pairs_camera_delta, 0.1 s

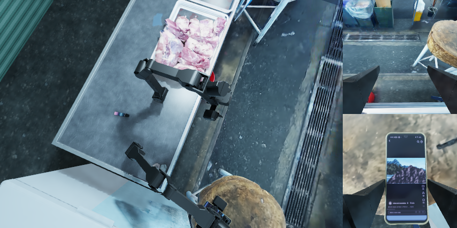R 221 530 880, 34 44 83, -61 78 -16, 71. L 249 -30 794, 69 42 59, -39 90 -18, 86. Camera 1082, 0 -20 -98

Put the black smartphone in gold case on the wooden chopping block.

R: position x=+9 y=+20 z=+8 rotation rx=+0.5 ry=-0.2 rz=+0.4 grip=-41
